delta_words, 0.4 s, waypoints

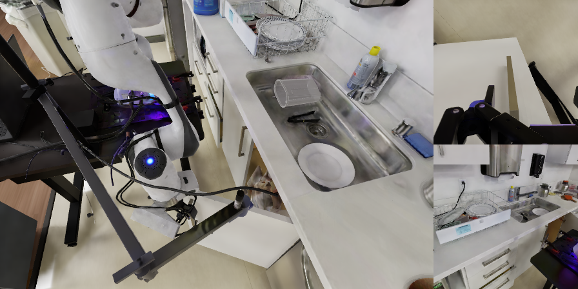R -134 729 278, 2 100 5, -92 0 39, 88. Camera 655, 0 78 62, 100 0 0

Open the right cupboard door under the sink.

R right 2 down 1 near 2 tipaway 1 tipright 1 close 1
